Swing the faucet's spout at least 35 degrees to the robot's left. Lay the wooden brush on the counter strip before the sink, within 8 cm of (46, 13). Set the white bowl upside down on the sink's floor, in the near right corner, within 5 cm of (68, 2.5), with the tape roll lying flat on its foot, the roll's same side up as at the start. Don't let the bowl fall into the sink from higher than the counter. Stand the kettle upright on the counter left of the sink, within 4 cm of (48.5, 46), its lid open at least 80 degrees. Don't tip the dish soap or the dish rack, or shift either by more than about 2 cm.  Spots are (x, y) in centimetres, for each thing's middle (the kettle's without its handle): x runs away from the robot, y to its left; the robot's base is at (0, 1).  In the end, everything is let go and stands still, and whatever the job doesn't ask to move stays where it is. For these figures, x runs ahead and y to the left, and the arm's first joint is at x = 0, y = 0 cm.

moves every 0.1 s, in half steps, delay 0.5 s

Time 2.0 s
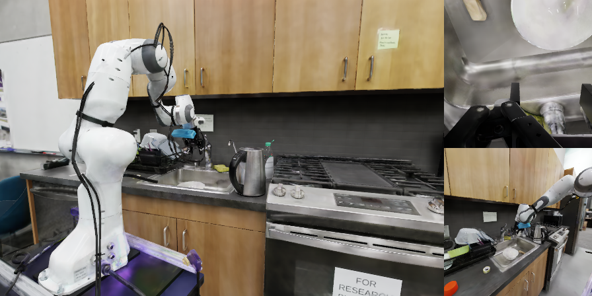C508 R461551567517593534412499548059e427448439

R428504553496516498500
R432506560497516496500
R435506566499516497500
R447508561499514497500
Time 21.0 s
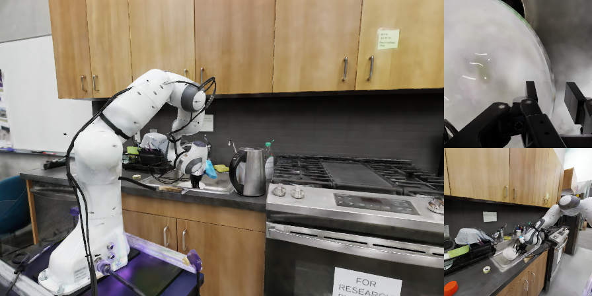C508 R459609554484588544530547417028e461474449

R499512493497500501493
R499512493
R499512493
R499512493
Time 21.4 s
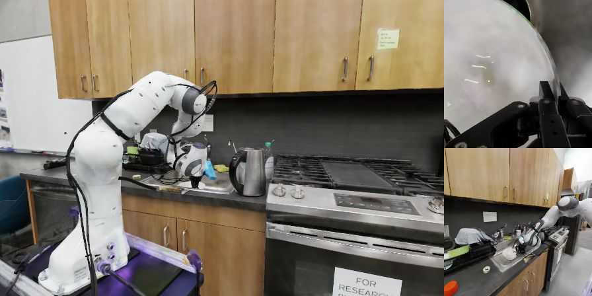C508 R459610557484587546529549418007e461476450

R499512493
R499512493
R499512493
R499512493
R499512493
R499512493
R499512493
R499512493
R499512493
R504500493496498500493
R510488494495498497493
R520468492492494494493
R530446493488492489493
R547426490479484478493
R562412489473480469494
R573400492467474459494
R577392498463470453494
R567392505463468448494
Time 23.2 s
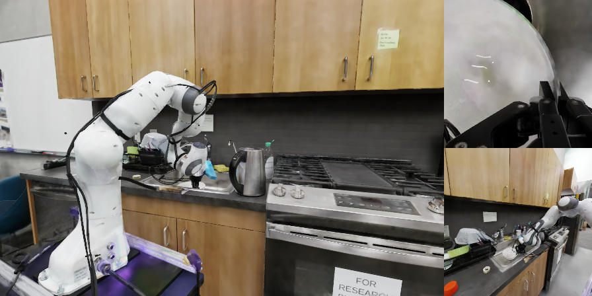C508 R459609557485588546530548418006e460475451

R559396507463468448494
R545410509463468448494
R536420509463468450494
R533428510463468450494
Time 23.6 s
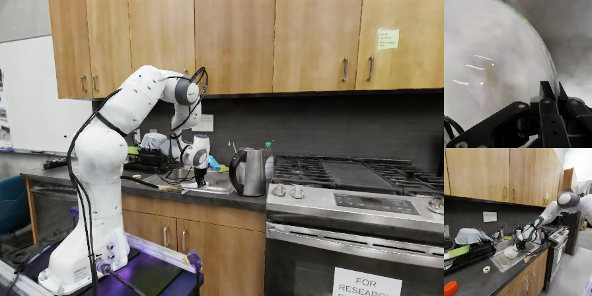C508 R469603556494594532546531417006e452469452

R531430509463468450494
R533432510463468450494
R532438512463468450494
R533444510463468450494
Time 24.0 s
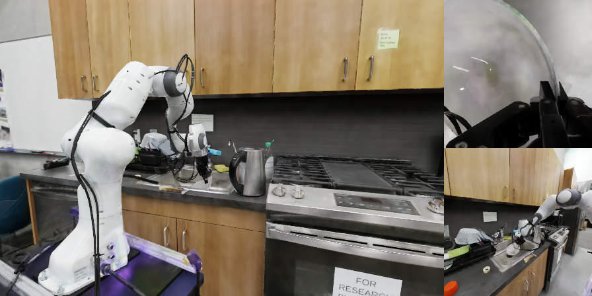C508 R477592558516598514565500424006e440465456

R533448510462468452494
R535452506460466451494
R538452504458466450494
R540456500458466450494
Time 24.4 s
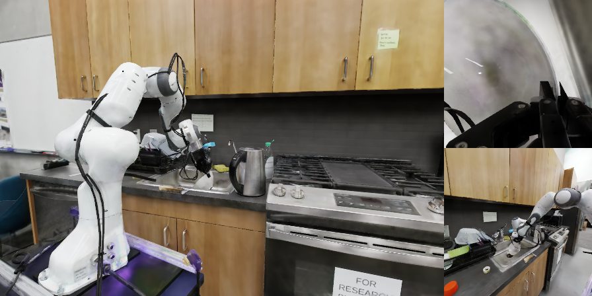C508 R481585559541591501573468440006e432465460

R542458497455466451494
R539464493458470450494
R537470489461474449494
R530478486466480447494
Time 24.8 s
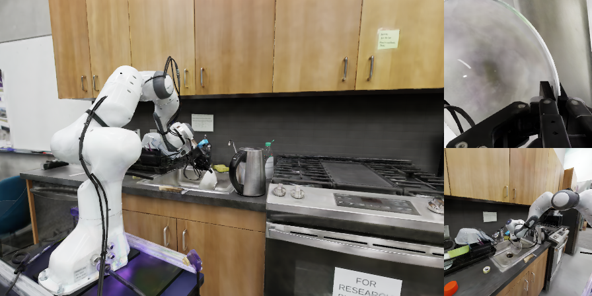C508 R485579561564577495569440460006e425468464

R522486482473486446494
R515490479482492446494
R511494479489496450494
R508492479493498461494e478536518
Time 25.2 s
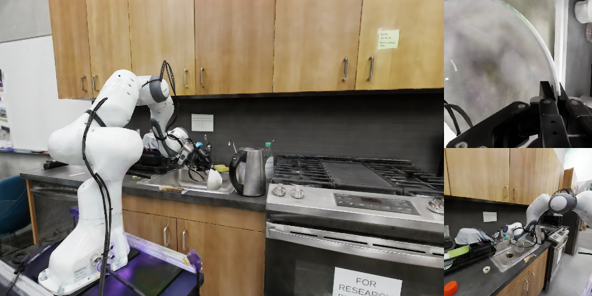C508 R490576562582557496555418483006e420473468

R508486484494500468494e487526513
R511478488495502479494
R510472489496504487494
R510470489497506492494
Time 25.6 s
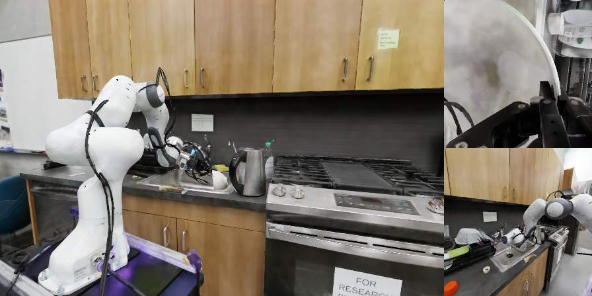C508 R493578561594533499533406497006e414479472

R508470488496506494494
R507472486496506494494
R508476484496506494494
R505480487496504496494
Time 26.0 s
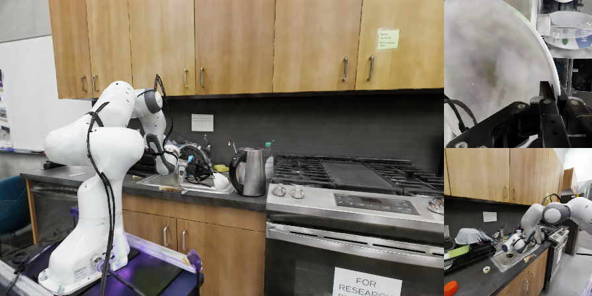C508 R493580560598520501520402499006e411484475

R501486489
R498492495
R497494496
R497496496
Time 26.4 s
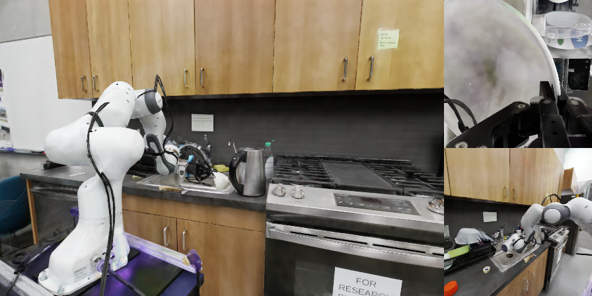C508 R493578560598518500518402498006e411484475

R497496496
R500498496
R501500494
R502502492
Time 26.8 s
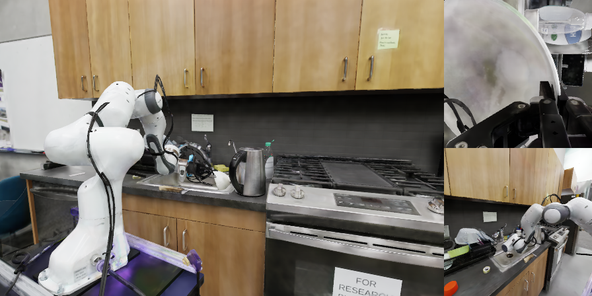C508 R494577559599516499516401499006e411484475

R502504492
R500502496
hold
hold
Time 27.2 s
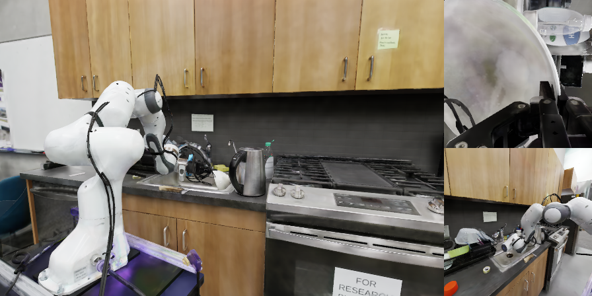C508 R493576559599516499516401500006e411484475

hold
hold
hold
hold
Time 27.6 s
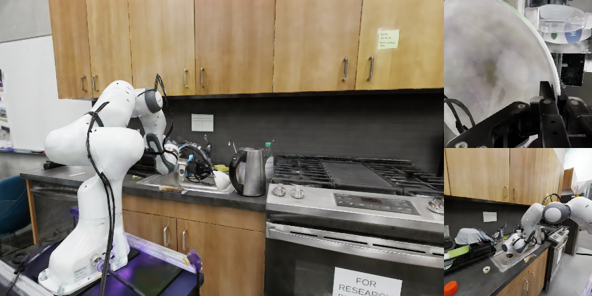C508 R494576558599517498517401500006e411483475

R500512504
R498520508
R499530511
R498538513
R500542513502500501494
R502542514
R503542517504500504494
R502540519504500504494
R500540518505502507494
R496540516505502507494
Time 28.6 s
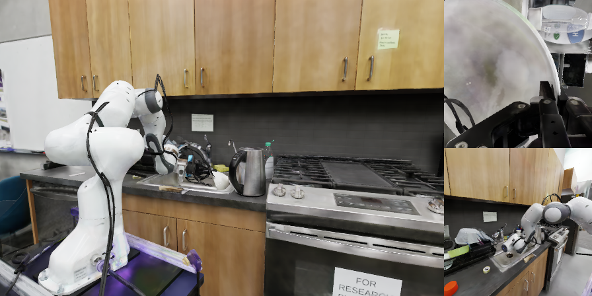C508 R493578558598517499517402501006e411484475

R494542517507502508494
R493542514506502510494
R491548513506502510494
R487554512505504512494
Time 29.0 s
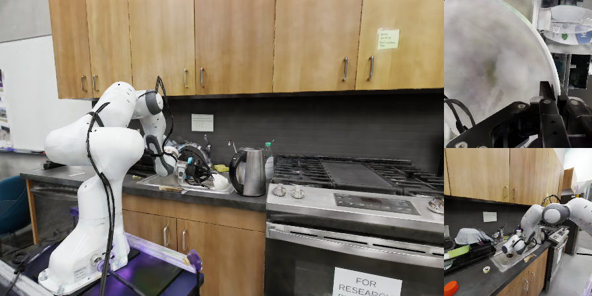C508 R492581558598519499519402502006e412485475

R483556512506504514514
R479558512505504516500
R473560509504504518512
R474556507504504515500
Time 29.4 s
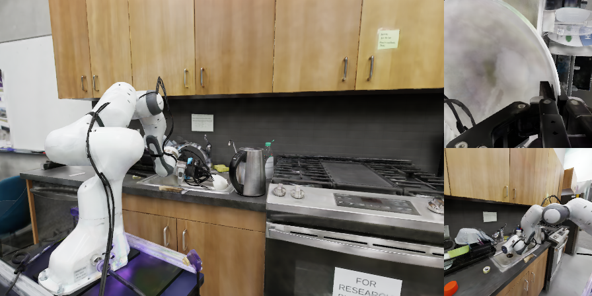C508 R492582559598520500520402502006e412485475

R473554504504504520509
R470556501504504524512
R463560497502504532525
R459558493501504538516
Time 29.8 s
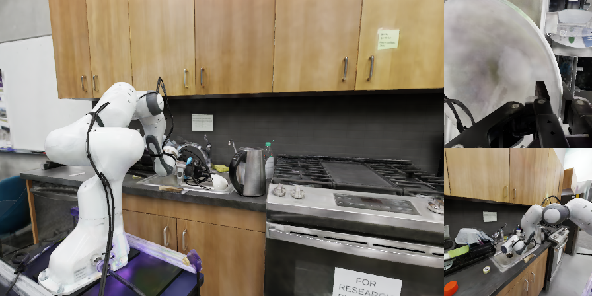C508 R490583559598522500522402501017e412485475

R458556490500504540528
R458554486501504538519
R461554485500504536522
R460556486499506533513
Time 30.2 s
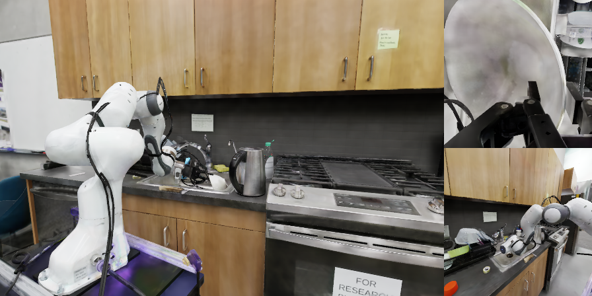C508 R486586560596527500527404500029e412485475

R459558488498506530522
R460560491499506529514
R463560493501506525520
R468560493501506521513
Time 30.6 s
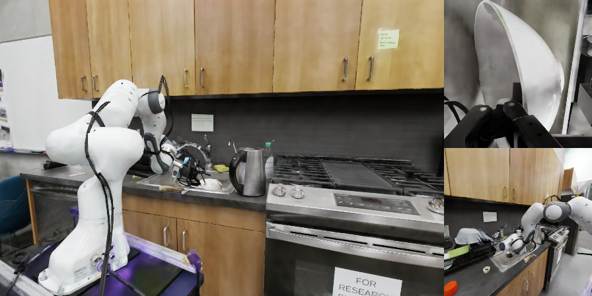C508 R481591561591541500541409499057e414483474

R471560492500506518509
R472562493500506518500
R473564495501506516500
R475566496501508516500
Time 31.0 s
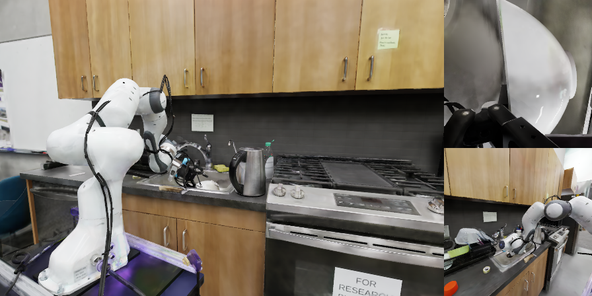C508 R476595560586550499550414499078e416481473

R477564497501508516500
R476564499502508514500
R477560502502508514500
R476556504503508513500
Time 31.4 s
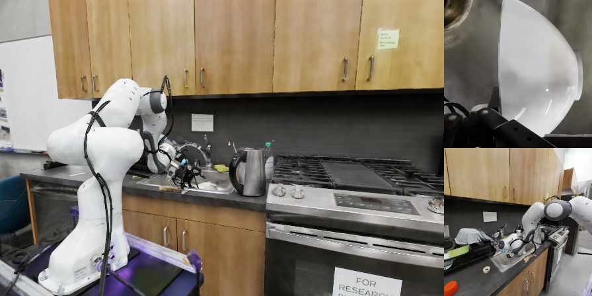C508 R472599559584554498554416499089e416481474

R474552507503508513500
R471546508504508511500
R471532508504506515500
R473518509503506517500
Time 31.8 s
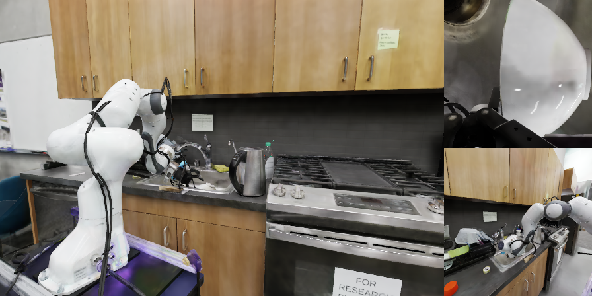C508 R469602558582557497557418499089e416482474

R477492506503504526500
R479466505503500535500
R484462501502500537500
R486466488501500534500
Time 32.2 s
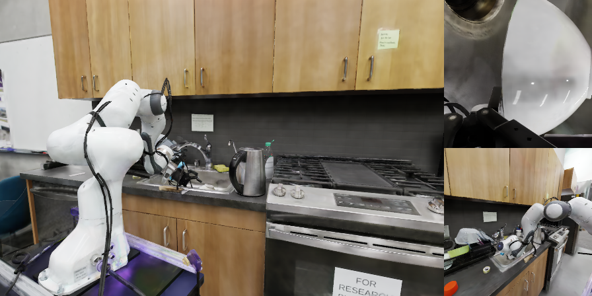C508 R466604558581559496559419499089e416482474

R486492484501502525500
R483516480499502520500
R481532484499502515500
R484538487500504513500
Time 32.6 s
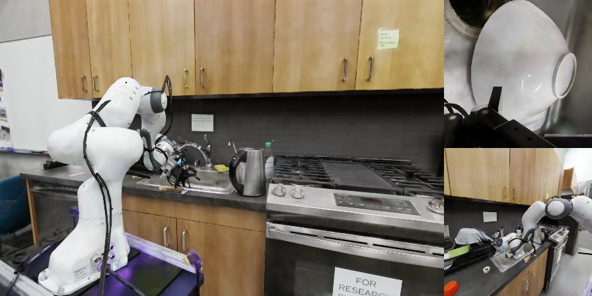C508 R463599560576565498565424498089e417479472

R487538491500504513500
R490534493501504512500
R494528495500504509500
R498522499499502506500
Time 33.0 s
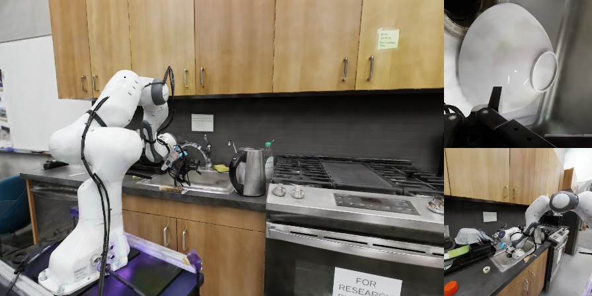C508 R463592560571570499570429498089e420472468

R499514502
R500510504
R502506505
R502504505
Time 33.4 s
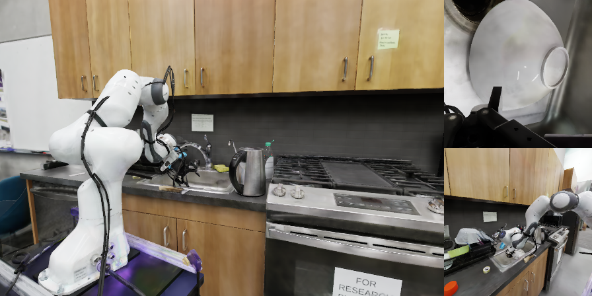C508 R462594559568573499573432498089e420472467

R504500506
R503500508
R503498508
R502498505
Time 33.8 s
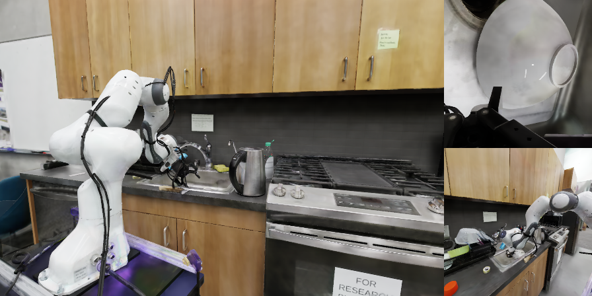C508 R461596558566575498575434498089e421472468

hold
hold
hold
hold
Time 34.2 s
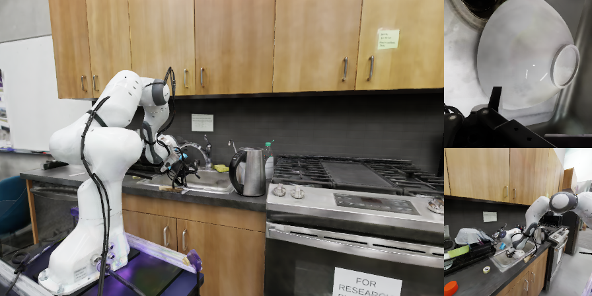C508 R461597558566575498575434498089e421473468

R493482492505514503500
R486464484508526506500
R476434472516548513500
R469406460522566518500
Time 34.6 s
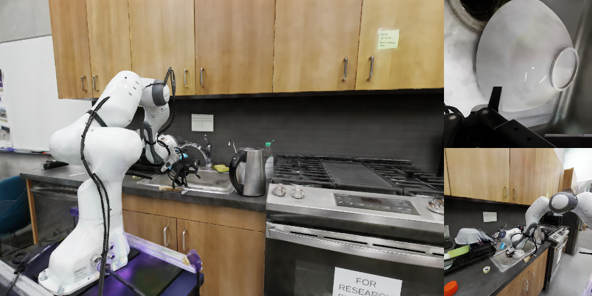C508 R462597559566575498575434498089e421473468

R449392454526578520500
R438390451529584523500
R418404454529588523500
R406418455529590523500
R387436461528594525493
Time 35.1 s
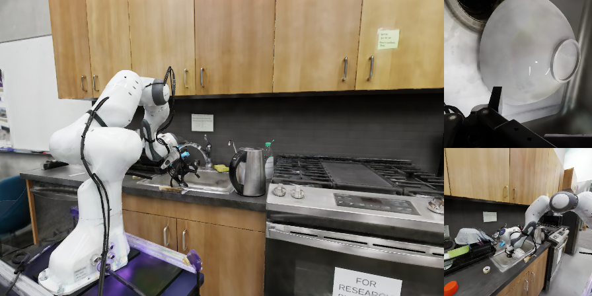C508 R460594558561579492577438485089e421471467

R376446467528596525493
R369452470528598525491
R368454469528598525500
R368454465528598525493
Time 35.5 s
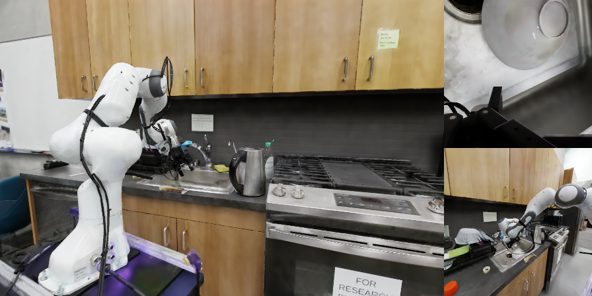C508 R450580554544588482570453446089e420464461

R367454462529598526500
R369456463529598523493
R370458464527596522500
R372468474522592518495
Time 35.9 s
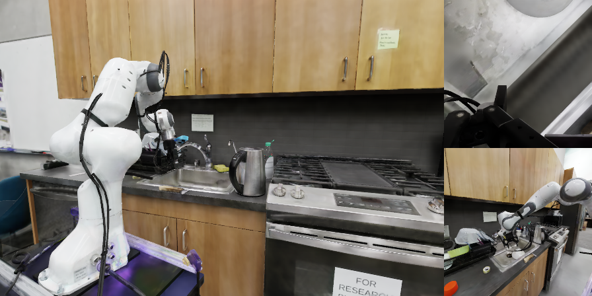C508 R430573553520596481542473413080e419459457

R372478487520590514500
R371494507514584507500
R370504527507580504500
R380512538504572502500
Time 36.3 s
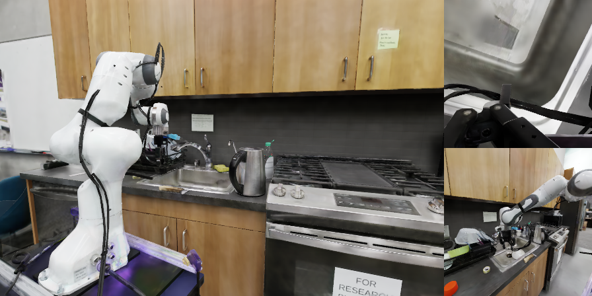C508 R409567554497600491499491400072e416454451

R392518551500564500500
R425520552499550497500
R449520548500540496500
R478516536501526494500
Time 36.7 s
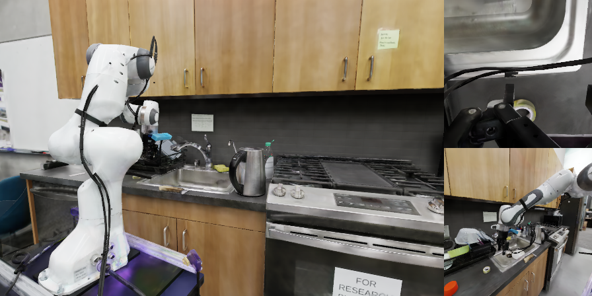C508 R389564556488599505458499409069e412450446

R494510521501516494500
R504506511501510494500
R506502505501508494500
R508502502501506494500
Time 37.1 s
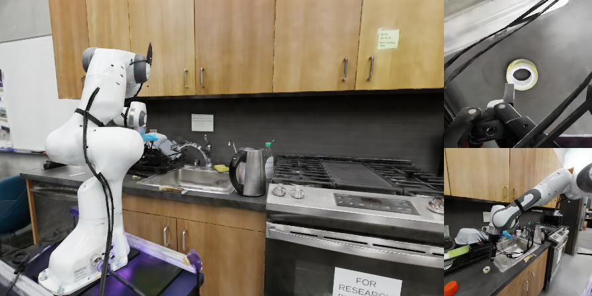C508 R371566562487599509434498425069e407453450

R506502501499506493500e507502504
R503502499500504496500
hold
hold
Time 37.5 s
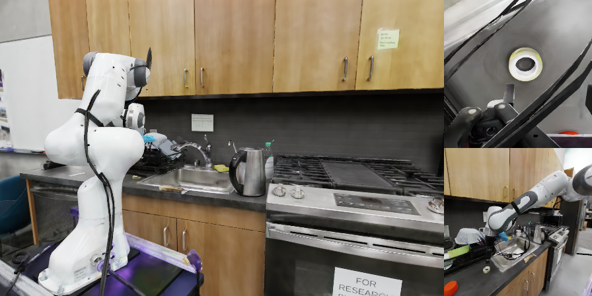C508 R369567565487599510429498430069e405456453

hold
R504500497
hold
hold
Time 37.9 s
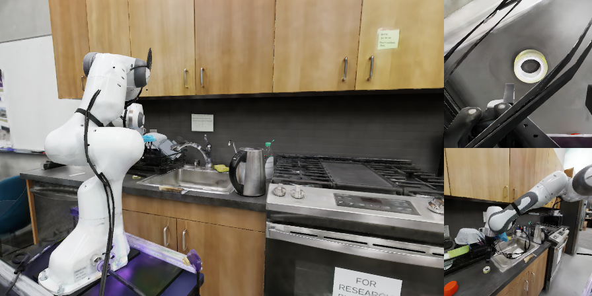C508 R369567565491599510427501431069e405456453

hold
hold
hold
hold
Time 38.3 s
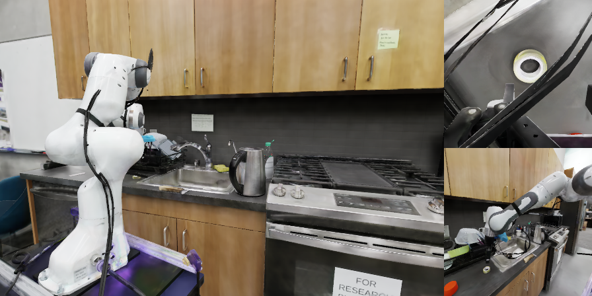C508 R370567565490599510427500432069e406456453

hold
R501516503500508500500
R502534510502514501500
R501562521505528503500
R500584531509538504500
R502592532509538504500
R501590530509534504500
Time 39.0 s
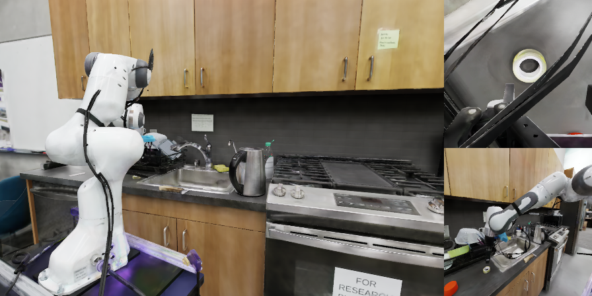C508 R369567565490599510427500432069e407456454

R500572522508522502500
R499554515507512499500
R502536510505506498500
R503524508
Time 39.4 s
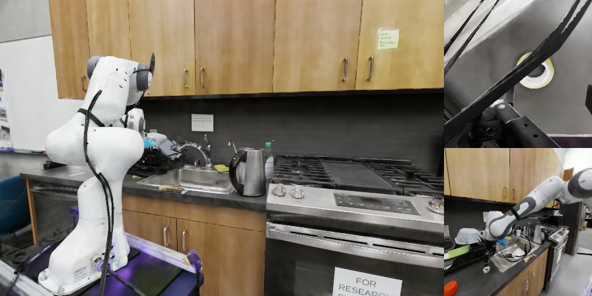C508 R369575568489599513418499442069e406459457

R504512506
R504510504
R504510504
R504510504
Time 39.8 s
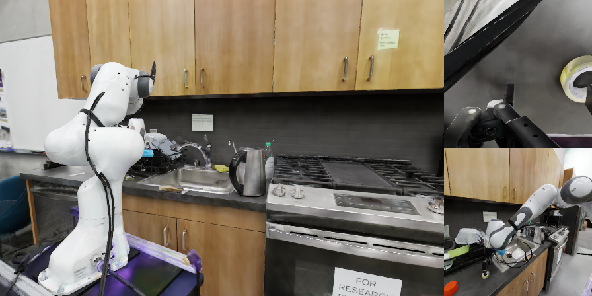C508 R369587570489598516413498451069e405464462

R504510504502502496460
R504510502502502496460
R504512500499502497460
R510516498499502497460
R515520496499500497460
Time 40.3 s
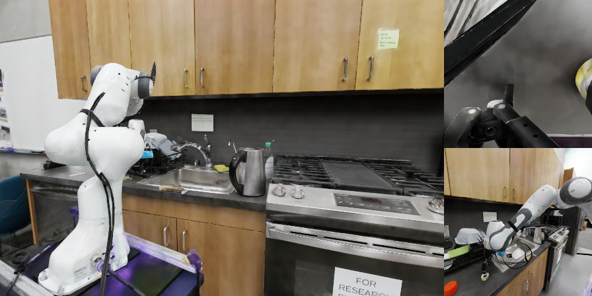C508 R369588571489598517412498452069e405465462

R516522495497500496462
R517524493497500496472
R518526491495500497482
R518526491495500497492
